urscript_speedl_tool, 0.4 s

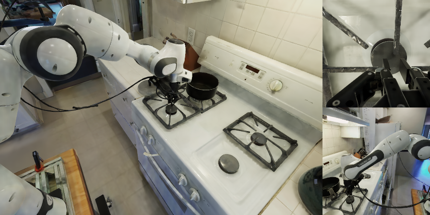R 54 602 654, -1 100 1, -58 -1 82, 21. Camera 634, 0 70 72, 100 0 0

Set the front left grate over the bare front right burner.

speedl(in_tool([0.000, 0.001, 0.002, 0.01, 0.00, -0.01]), a=5)
rq_move(76)
